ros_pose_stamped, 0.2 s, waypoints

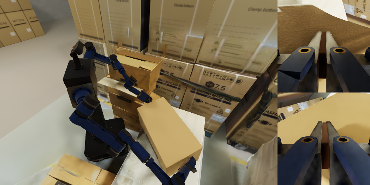R 629 -707 253, 66 40 -63, -66 -9 -75, 0. L 545 -143 249, 73 -12 -67, 68 20 71, 0. Camera 195 -957 1150, 18 73 -66, 97 -24 0
right_pose: {position: {x: 0.6289, y: -0.7069, z: 0.2533}, orientation: {x: -0.720, y: 0.544, z: -0.159, w: 0.401}}
right_gripper: {position: 0.0000}
left_pose: {position: {x: 0.5445, y: -0.1433, z: 0.2493}, orientation: {x: 0.595, y: 0.692, z: 0.211, w: 0.349}}
left_gripper: {position: 0.0000}

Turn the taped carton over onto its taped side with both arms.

right_pose: {position: {x: 0.6401, y: -0.7027, z: 0.2455}, orientation: {x: -0.718, y: 0.544, z: -0.164, w: 0.402}}
left_pose: {position: {x: 0.5560, y: -0.1422, z: 0.2414}, orientation: {x: 0.596, y: 0.690, z: 0.208, w: 0.355}}
